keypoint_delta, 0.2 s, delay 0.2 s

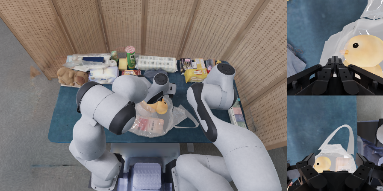R 318 848 384, -3 100 -1, -12 -1 -99, 85. L 148 1041 541, 13 97 22, -17 24 -95, 1. Camera 1160, 2 89 46, 100 -2 0

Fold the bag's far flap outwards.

L509505515499500499498503491
